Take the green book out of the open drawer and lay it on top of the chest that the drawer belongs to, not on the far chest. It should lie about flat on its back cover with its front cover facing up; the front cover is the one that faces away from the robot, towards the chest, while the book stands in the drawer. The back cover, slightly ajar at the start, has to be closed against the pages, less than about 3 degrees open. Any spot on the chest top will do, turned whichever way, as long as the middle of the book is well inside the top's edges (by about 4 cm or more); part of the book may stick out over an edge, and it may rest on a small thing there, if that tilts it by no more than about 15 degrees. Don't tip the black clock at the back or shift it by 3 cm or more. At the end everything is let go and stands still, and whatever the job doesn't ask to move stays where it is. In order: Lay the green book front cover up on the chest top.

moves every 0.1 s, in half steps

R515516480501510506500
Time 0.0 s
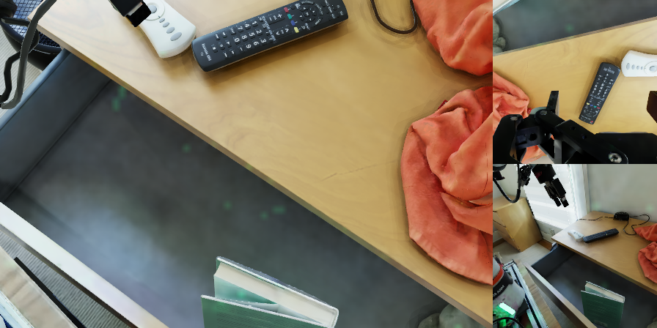C569 R467654356532595496442523578089e387552263

R531530458502520514500
R539538447503524519500
R546546440505530523500
R546548440504530525500
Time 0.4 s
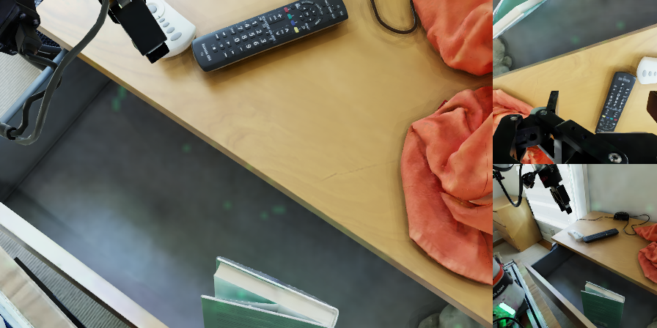C569 R472658349526596493448520583089e388551264

R543544448505528523500
R545546446506528523500
R547548447506528523500
R544544450507526521500
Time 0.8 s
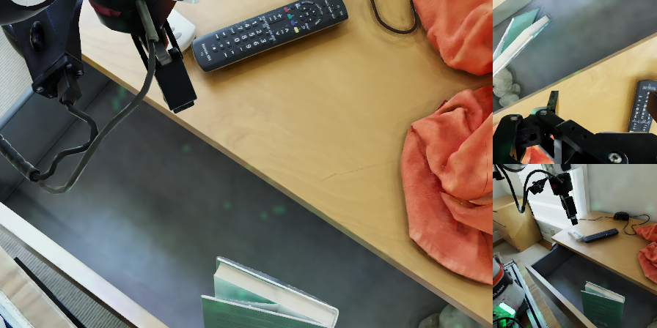C569 R479666338512599490461514591089e395548269

R544546448506526523500
R547546447508528524500
R546542454507526521500
R552542453506528523500
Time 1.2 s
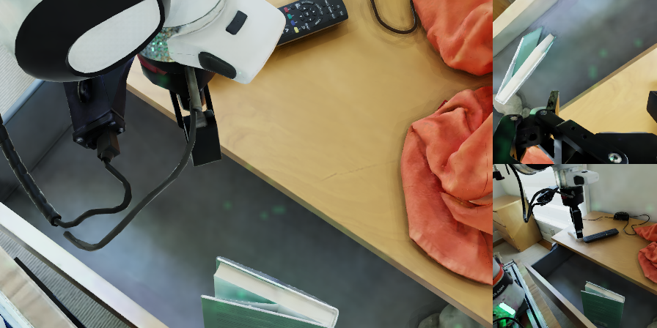C569 R485673328500600491474509596089e402547273

R554542454506530523500
R553538458507526521500
R556542454506528523500
R556544452506528523500
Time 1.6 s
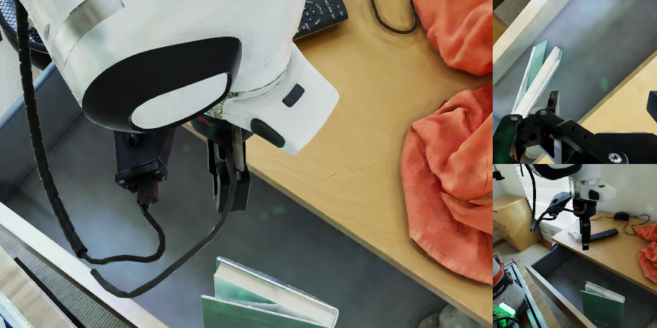C569 R490678321491599493485506599089e410546277

R553540456506526523500
R554542452506528523500
R556542450506530525500
R552538453506528523500
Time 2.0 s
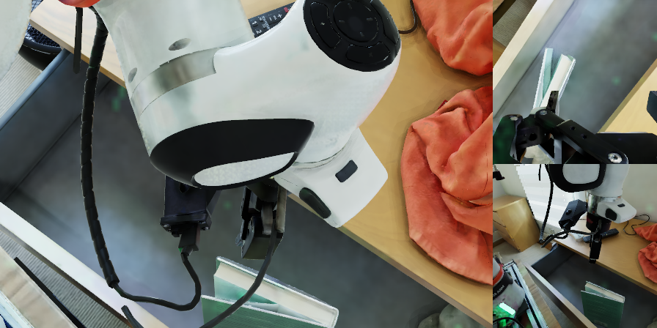C569 R497685313480598497500503600089e423546281

R554540452506528525500
R554542450506528525500
R552538453506526523500
R554540450506528525500
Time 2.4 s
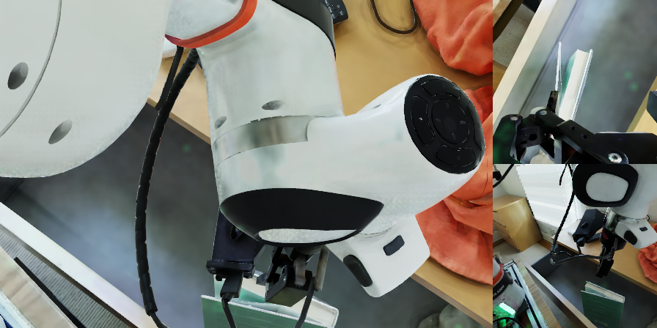C569 R504692303468595503516503599089e437549284

R554540452506528525500
R551538455506526523500
R541528470505518517500
R536524477506516513500
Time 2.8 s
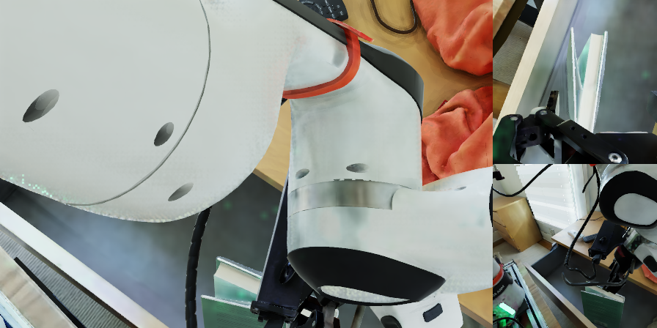C569 R510698295460591507527505596089e450554286

R531516485506514511500
R526512486508514511500
R525508486509512509500
R524508488507510509500
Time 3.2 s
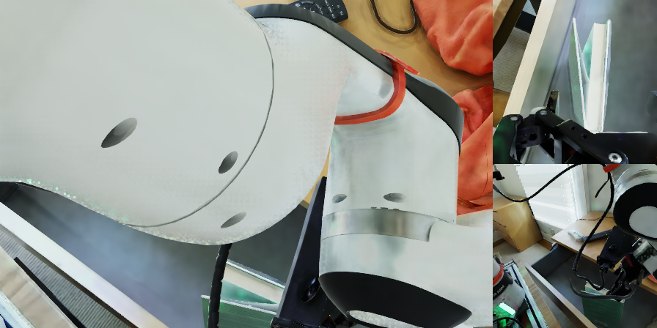C569 R513701292456589510533505594089e456557286

R522506489507508507500
R519506493507508507500
R519506495507508507500
R517504493507508507500
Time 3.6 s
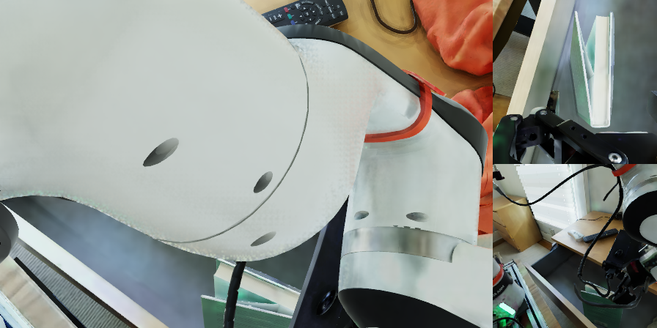C569 R514702290454588512536506593089e459559286

R517502495507508505500
R514500498508506503500
R510498504508504503500
R507494505508502503500
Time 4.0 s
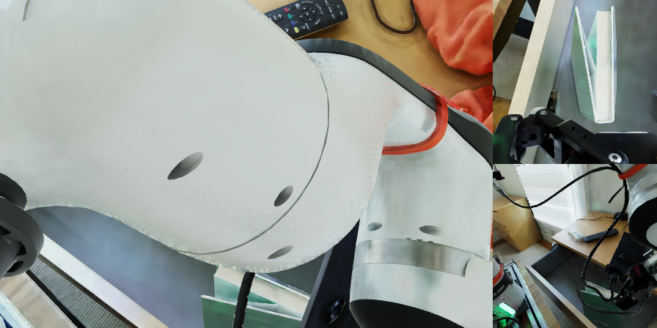C569 R516703288453587513538507592089e461561286

R507494507506502501500
R507494507506502501500
R505494505
R504496501
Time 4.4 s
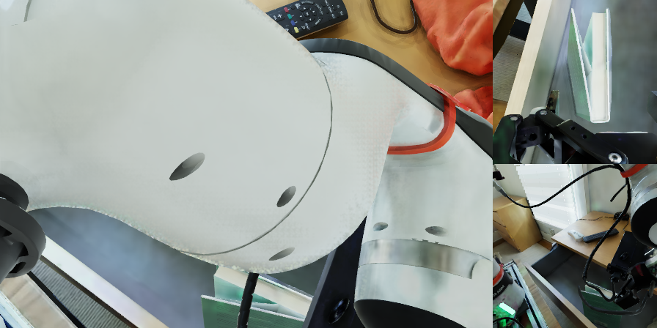C569 R516702289453587515539505592089e461561286

hold
hold
hold
hold
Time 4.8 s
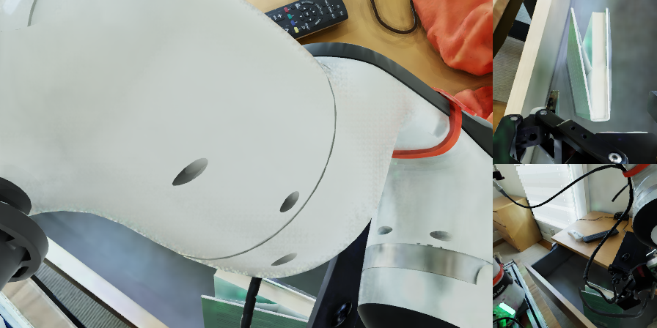C569 R517702289453587516539504592089e462561285

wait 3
R484524510
R469550517
R458570524500498500500
R450580523498496498483
R450576521498496498483
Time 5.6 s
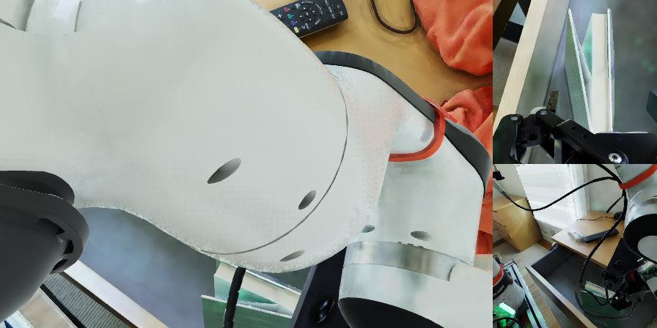C569 R513709291451586517539504592088e464563287

R455564515498498498484
R464548513
R470536510
R474528508
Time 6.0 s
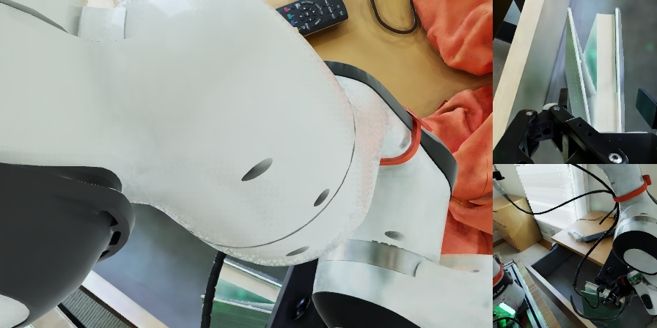C569 R508718293450585516538505592072e468566288

R481520507
R481516505
R481516505
R481518505
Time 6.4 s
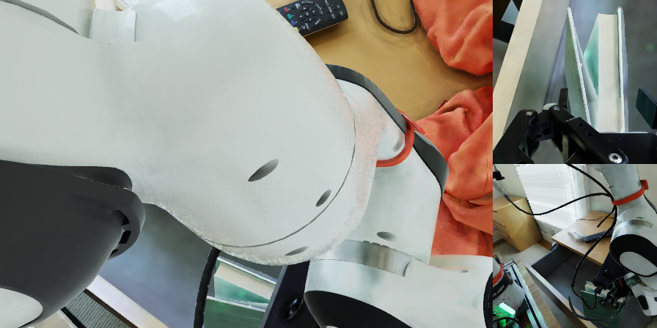C569 R506720294450585516538504592072e468567289

R479520507
R481516505
R483514505499498496460
R485512504499500494460
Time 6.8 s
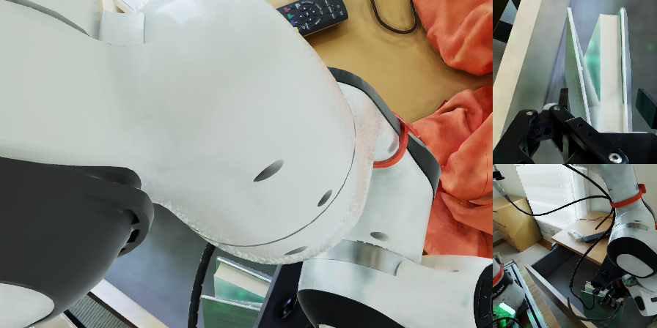C569 R505722294450585516538504592064e469568289

R487508504499500494460
R487506504499500496460
R487504504499498496460
R487504504499498496469
